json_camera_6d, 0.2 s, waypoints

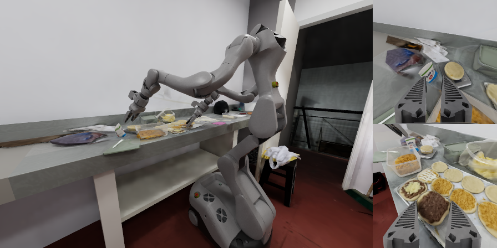R 9 5 1155, -65 75 15, -3 -22 97, 104. L -403 -26 926, -61 60 51, 50 -21 84, 52. Camera 300, 0 -98 -22
{"right": {"position": [0.009, 0.005, 1.155], "rotation": [-0.761, -0.626, -0.170, -0.033, -0.224, 0.974], "gripper": 0.104}, "left": {"position": [-0.403, -0.026, 0.926], "rotation": [-0.610, -0.773, 0.173, 0.501, -0.207, 0.840], "gripper": 0.052}}

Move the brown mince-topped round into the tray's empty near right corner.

{"right": {"position": [0.026, -0.004, 1.178], "rotation": [-0.766, -0.620, -0.172, -0.034, -0.228, 0.973], "gripper": 0.102}, "left": {"position": [-0.400, 0.000, 0.865], "rotation": [-0.591, -0.768, 0.247, 0.568, -0.179, 0.803], "gripper": 0.051}}
